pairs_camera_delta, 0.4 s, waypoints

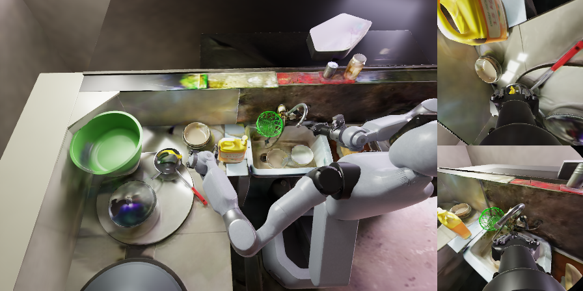R 469 -106 1328, -40 -25 88, 85 -46 26, 0. L -161 68 1320, -35 -1 94, -20 98 -7, 45. Camera 1486, 0 -50 -87

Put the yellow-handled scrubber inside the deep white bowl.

R: position x=+21 y=-7 z=+28 rotation rx=-1.5 ry=-1.6 rz=-5.3 | L: position x=-26 y=-4 z=+3 rotation rx=+1.0 ry=-1.6 rz=-2.6 grip=+2
